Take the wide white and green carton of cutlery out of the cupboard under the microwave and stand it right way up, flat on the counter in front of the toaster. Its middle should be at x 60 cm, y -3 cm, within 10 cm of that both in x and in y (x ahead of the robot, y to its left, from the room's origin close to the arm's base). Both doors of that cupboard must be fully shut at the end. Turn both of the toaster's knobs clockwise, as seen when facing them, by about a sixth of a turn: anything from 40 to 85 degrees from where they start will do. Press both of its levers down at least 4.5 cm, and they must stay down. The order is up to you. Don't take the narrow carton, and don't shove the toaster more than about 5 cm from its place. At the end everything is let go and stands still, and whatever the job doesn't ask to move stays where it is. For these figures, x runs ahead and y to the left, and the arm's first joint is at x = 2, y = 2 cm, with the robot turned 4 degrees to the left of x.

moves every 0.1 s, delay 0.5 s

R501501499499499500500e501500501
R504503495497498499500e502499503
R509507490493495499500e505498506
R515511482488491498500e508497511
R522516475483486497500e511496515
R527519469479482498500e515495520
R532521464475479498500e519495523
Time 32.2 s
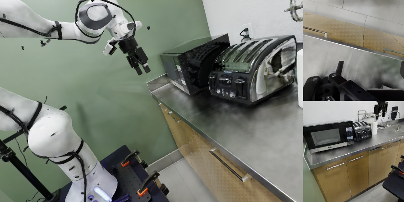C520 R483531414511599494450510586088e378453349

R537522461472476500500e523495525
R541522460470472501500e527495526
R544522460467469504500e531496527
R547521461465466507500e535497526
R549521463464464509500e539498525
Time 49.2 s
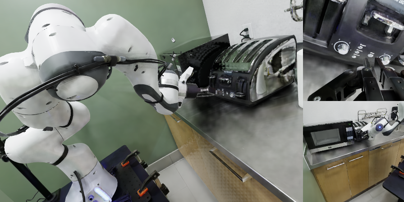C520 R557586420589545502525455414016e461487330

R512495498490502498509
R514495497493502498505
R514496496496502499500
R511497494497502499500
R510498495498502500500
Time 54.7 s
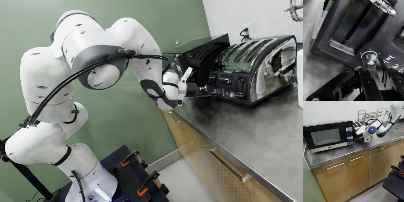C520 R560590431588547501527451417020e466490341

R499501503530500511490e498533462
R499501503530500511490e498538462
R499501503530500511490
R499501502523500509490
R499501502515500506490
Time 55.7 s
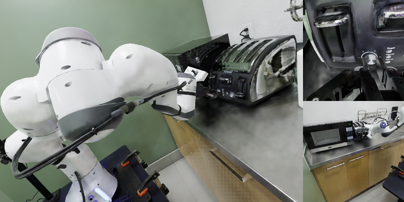C520 R559590432578553535531517406020e464505317

R500501501502499502490
hold
R500501501502499502515
R500501501502499502515
R500501501502499502515
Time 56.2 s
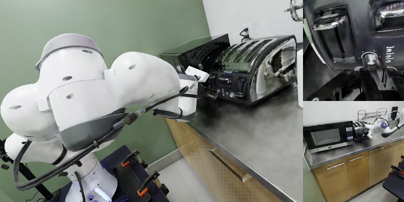C520 R559590432577552537530521407020e464508315

R501501501502500501507
R501501501
R502501502
R502501502
R502500501
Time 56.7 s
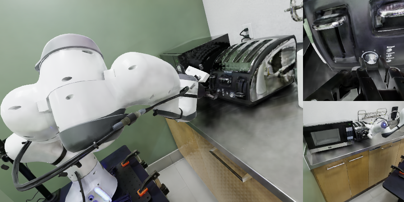C520 R559590432576552538530522407030e464508315

R503499501
R503499500
R502498500
R491498498
R480498495
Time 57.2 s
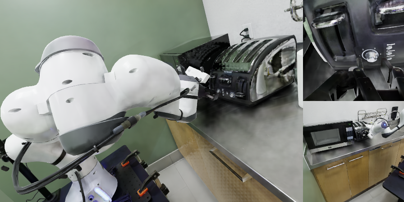C520 R558590432576553538530524408035e464509314

R478484500496501498500
R479470504492504495500
R484455510488506492494
R486447514484508491494
R487444516481508490485
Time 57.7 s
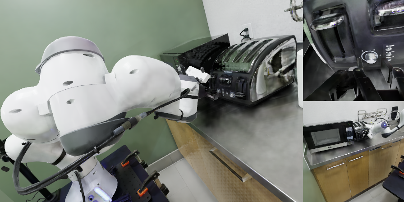C520 R559590432576553539530525408035e463509314

R489445516479508490489
R498458512482506491481
R507471507485505493489
R517487501489504496484
R526497499492503498493
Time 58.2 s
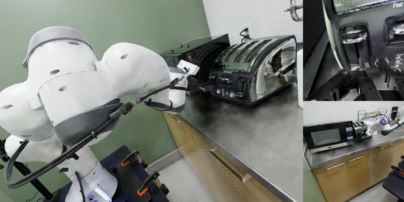C520 R554577437580550533526519406027e462502316

R522511497493502499495
R515523497494501500500
R506531498495501500500
R502534499496500500500
R501533499
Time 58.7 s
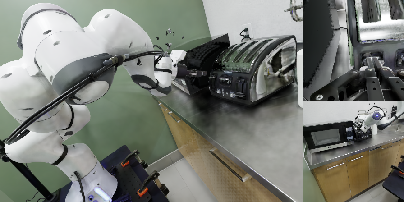C520 R555562444586546522522505403003e461489327

R501530499
R501526499
R502519499
R502516499
R502514499
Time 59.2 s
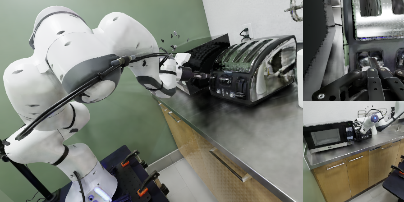C520 R558569444586547519521501402000e463491330

R502514499
R502515499
R502515499
R502515499
R502512498e503499509
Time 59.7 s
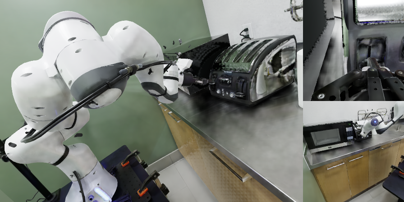C520 R558576444586548520522501402000e466495330

R502509498e502498508
R502506499
R503504499
R502503498
R502503498
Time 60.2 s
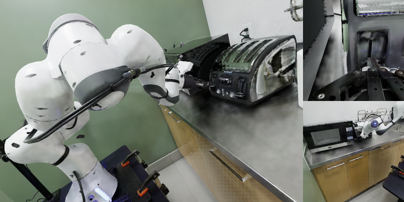C520 R558580444586548520522501402000e467496331

R502502498
R502501498
R501499498
R500498498
R500498498
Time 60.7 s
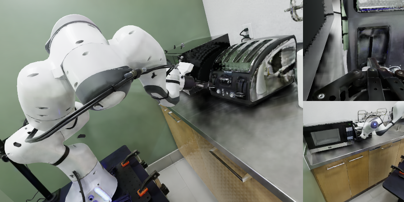C520 R558581444586548519521501402000e467497332

R500498499
R499498500
R498499500
R498500500
R498501500
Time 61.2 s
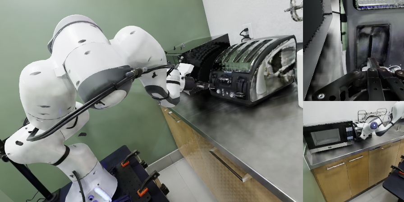C520 R558582443586547518520500402000e468497333

R498501500
R498501500
R498501500
hold
hold
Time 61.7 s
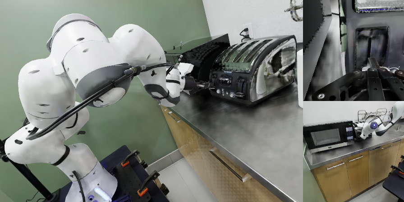C520 R558582443587547518520499402000e467495333

R487495495
R475490491
R464483491499501501500
R457476490498503501500
R459476491498504501500
R458474493497506501500
R458473494496506501500
R457471495496507501500
R456470495496507501514
R456470495496507501513
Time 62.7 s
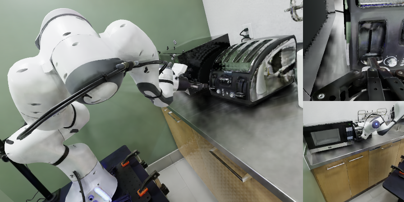C520 R549579443586548518521500402000e464491331

R460471495497507502510
R471477495498505501500
R477479495498504501522e483483501
R481482495498504501522e485486499
R483483495499504501520
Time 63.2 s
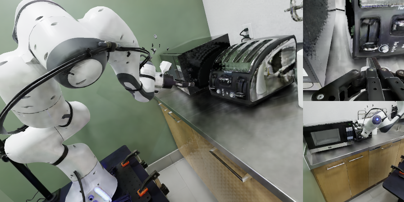C520 R533570443586550510514497401007e457481333

R484483497499504501511
R487484498499503501500
R490485498
R492486498
R492487498500502501500
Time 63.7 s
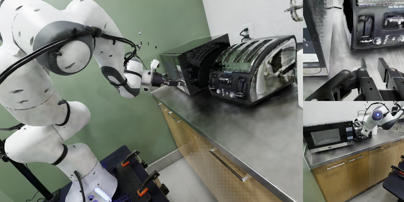C520 R522564443585552504509494401029e451474335

R492487498
R493487499
R495487500
R498489499
R500490499
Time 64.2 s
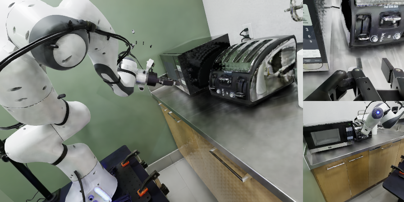C520 R517562443585552501506492401036e449472336

R501491499
R501491499
R501491499
R501492500
R501494500
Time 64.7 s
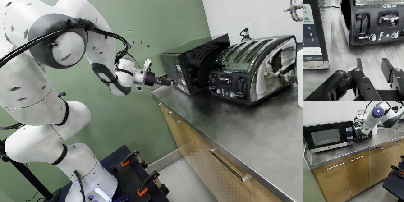C520 R514561443585552500506491401036e448471336

R501497500
hold
hold
hold
hold
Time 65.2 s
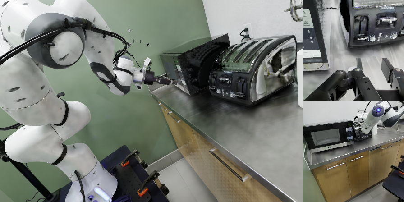C520 R515559442585552500505492400036e447471335

hold
hold
hold
hold
hold
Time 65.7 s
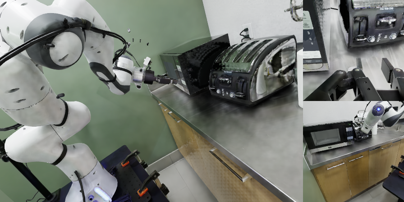C520 R515558442585552500505492400036e447471334

hold
R499502502e501499504
R496508505500501501500e502499508
R490517509501501503500e505499515
R483528515502501504500e508498523
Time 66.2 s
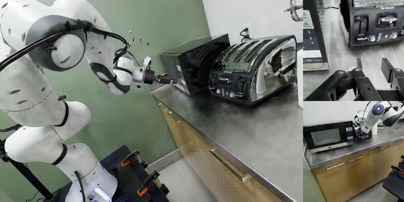C520 R515558442585553500505492400036e448472334

R476538520504501505500e509498532
R470546523505502506500e509497540
R465552524506503507500e507495548
R461556523506504506500e503492555
R460556521507505505500e498490561
R459555518507506504500e492488565
R460551515507508503500e485486568
R463546511508509501500e478485569
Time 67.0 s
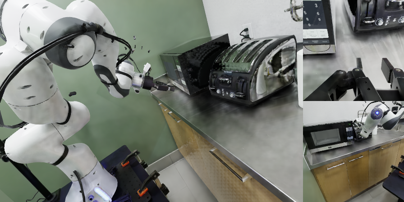C520 R507570447580559501506494400036e452473341

R466540509509510499500e471483568
R470533507510511497500e464483565
R475525506512512496500e458482562
R479516506514513494500e452481556
R484507507516513493500e448480550
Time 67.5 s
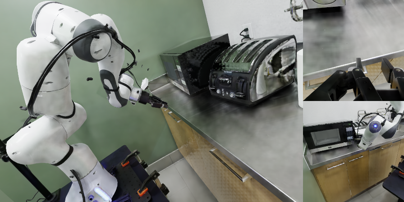C520 R489593453574568500501499400036e455474360

R487499509518513492500e444480543
R490491512520513492500e442480536
R492485515522513492500e442480529
R492479518523513492500e442481522
R492475521525513493500e444482515
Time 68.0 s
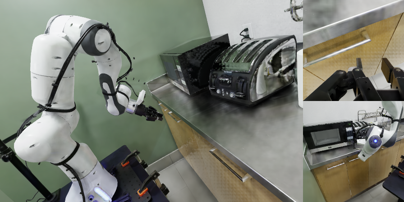C520 R475610454573568497488508401036e448472382

R491472523526512494500e448482509
R490470524526511495500e452483503
R490470523525510496500e456484499
R489470522524509497500e461485495
R489472520523508499500e466486493
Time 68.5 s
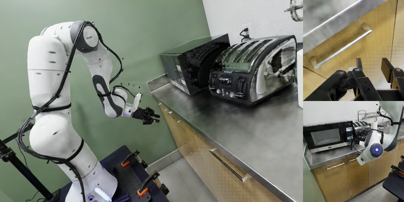C520 R471611457577563498476526406036e433469396

R489474518521507500500e471488491
R491477515519506500500e476489490
R493481511515505501500e482491490
R494485508512504501500e487492491
R497489504509503502500e492494492
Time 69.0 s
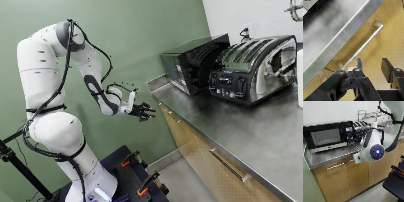C520 R466603466582557504468553422036e417465400

R498492502507502502500
R499494501505502502500
R499494500505502501500
R499494501504501501500
R499494501504501501500
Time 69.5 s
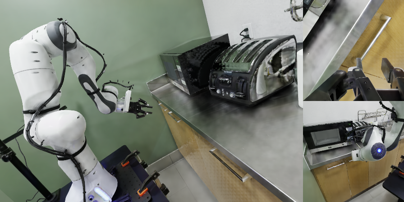C520 R463598471583555509465565432036e410463400

R499494501504501501500
R499495499
R499497498
R499499496
R499501496
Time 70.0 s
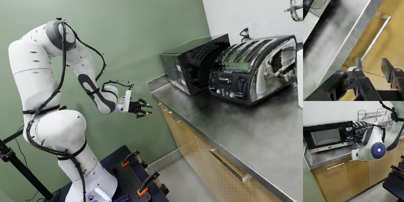C520 R463597472583555509463566434036e410463399

R499501497
hold
hold
hold
hold
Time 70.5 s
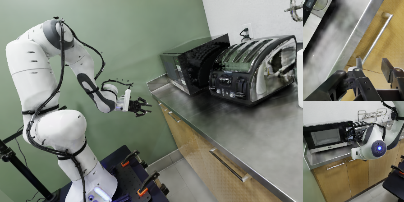C520 R463596472583555510462568437036e409462398

R509511504507503499500
R518523506514507497500
R518523507512506497500
R523533510514507496500
R527538515517508494500
R523531516514506494500
R525536517516507494500
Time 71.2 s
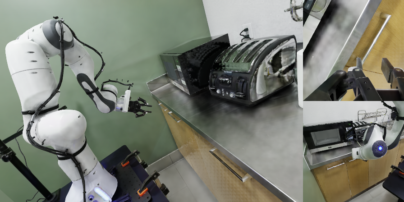C520 R464596471583555510461570440036e409462399

R527539519518508494500
R523531518515506494500
R525534517516507494500
R527536518518508494500
R528533517515506494500
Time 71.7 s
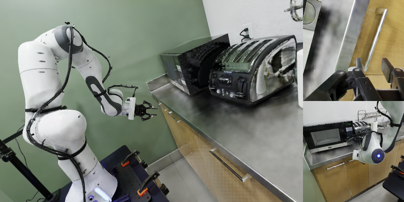C520 R470605471585551512458581459036e413468406

R528531516510503495500
R527526514505500496500
R527521513502499497500
R526518512
R526517511
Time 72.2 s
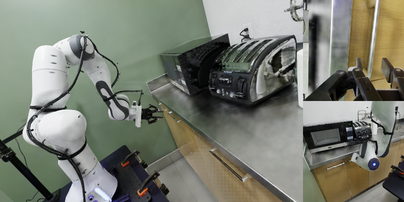C520 R478614474589545512458589481036e417477415

R519516509501499499464
R513515508500499500464
R507513507500499500467
R505512507500498501476
R506508507500498500486
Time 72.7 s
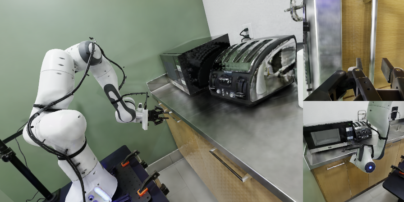C520 R486620476590541512460591487036e420485420

R507506508501498499491
R507506508501498499491
R507506508501498499491
R507506508
R507506508
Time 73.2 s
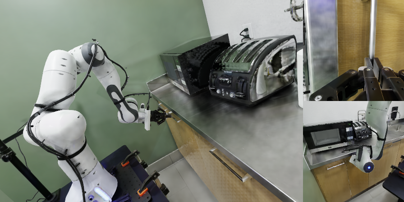C520 R488623477590541511460591487009e422487421

R507506508
R507506508
R502506505499497500491
R497506503498496502491
R487506498496493504491
R477507492493491506491
R466507484489488508491
R457507477485486510491
R462507479487488509491
R460508473485487508491
R460508469483486507491
R466508472485487506491
R465508467483486505491
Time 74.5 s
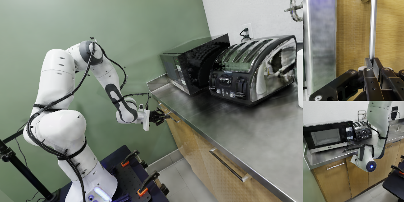C520 R485622475588545514458589482009e421484420

R466509463481485504491
R471509466483487503491
R473509465483487503490
R477510466484488502490
R480510468484488501491
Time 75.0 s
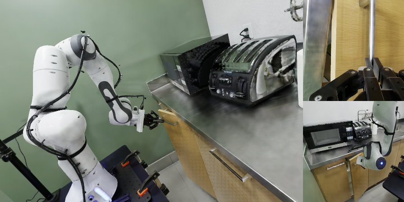C520 R473622467583553518455582465010e418477414

R484510473486490501490
R487510475488491501491
R490510478489492501491
R492510481490493501491
R493510482490493500491
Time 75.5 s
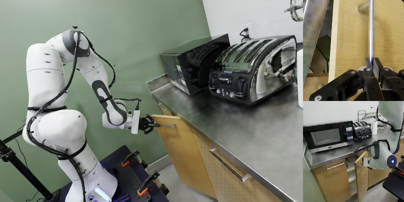C520 R465622457579558520459575448010e415472410

R494511483491493500491
R494511484491494500491
R494511484491494500491
R496511486492495500491
R497511489493495500491
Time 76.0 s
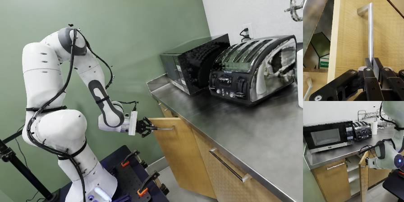C520 R461622451578559520463570439010e414470408

R498511491494496500491
R498511493495496500491
R499511494495497500491
R499511494495497500491
R499511494495497500491
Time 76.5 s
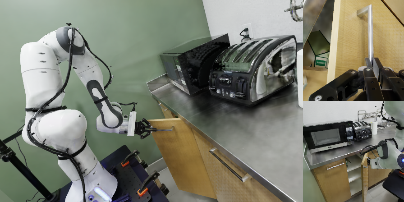C520 R460622447578559520465567435010e413469407

R499511494495497500491
R499511494495497500491
R499511494495497500521
R499511494495497500521
R499511494495497500520
R500509498496497500511
R501506502498497500500
R502505503
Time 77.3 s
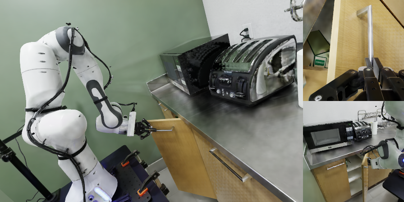C520 R460622447578560520466567434010e413468407

R502504503
R502504502
R502503502
R501503502
R501502502
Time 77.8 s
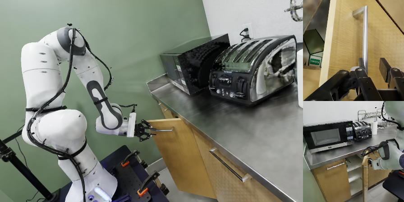C520 R459624445577560519467564431030e413469408

R501501502
R493490495
R485480487
R484462488494500501500
R484445490489500502500
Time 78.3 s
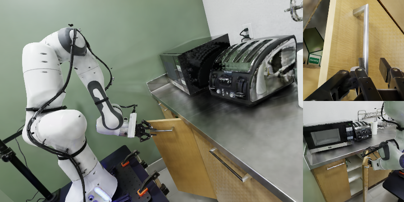C520 R459624445577560520468564430030e414470408

R492431500483499503500
R499423510481498504500
R509437520482498504500
R515456527484498504500
R518476531486498504500
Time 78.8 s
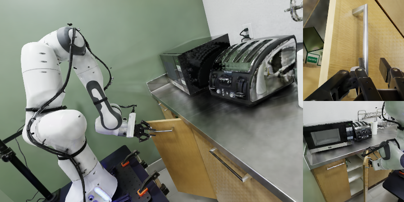C520 R457623443577562518468561428030e413468405

R520491535487499505492
R522499538487500505492
R523503541486500505495
R516505532490501504500
R517513530488501503489
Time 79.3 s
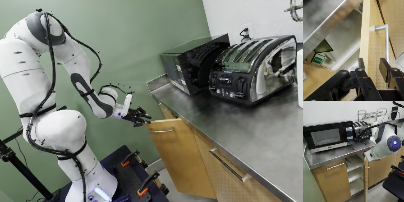C520 R460603450574567505468541415030e408458390

R518519529486500503489
R514516522489501502491
R511526514489501502490
R507535505489501502490
R504535500490501501492
